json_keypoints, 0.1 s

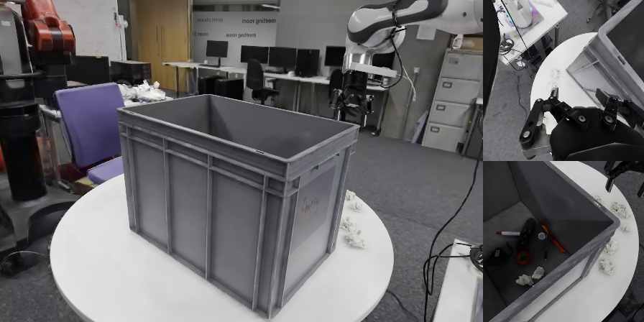R 522 -113 393, -17 34 -93, 68 72 14, 87. Camera 185 886 649, 56 -74 -37, -78 -62 5
{"arm": {"points": [541.9, -153.3, 504.5, 485.0, -151.6, 386.0, 558.2, -74.4, 400.6]}}

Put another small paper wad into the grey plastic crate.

{"arm": {"points": [529.3, -164.3, 468.4, 470.9, -162.3, 350.7, 552.3, -92.6, 360.6]}}
